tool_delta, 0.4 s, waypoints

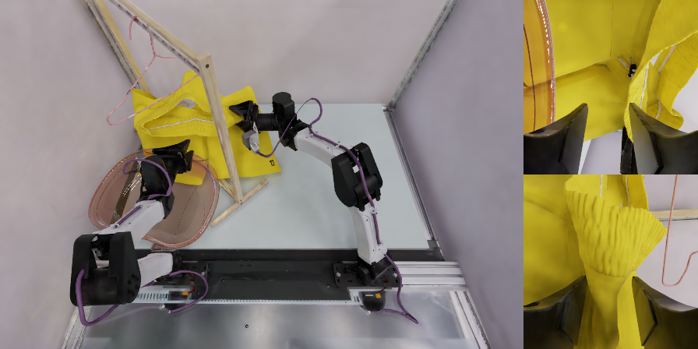R -114 601 596, -99 8 10, -7 -99 12, 48. L -278 660 506, 0 23 97, -1 -97 23, 43. Camera 852, -3 86 51, 100 3 0

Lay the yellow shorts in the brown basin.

R502498503500500502464 L499537543485500500501
